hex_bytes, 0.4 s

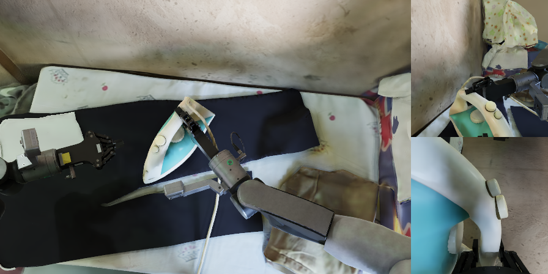R -58 821 317, -60 9 80, -6 -100 7, 28. L -198 811 245, 94 12 32, 32 -1 -95, 0. Camera 948, 0 95 31, 100 0 0

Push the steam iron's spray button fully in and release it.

5EA7EA7297FF6E1802FFF85680B9DC73C80E81BFFF
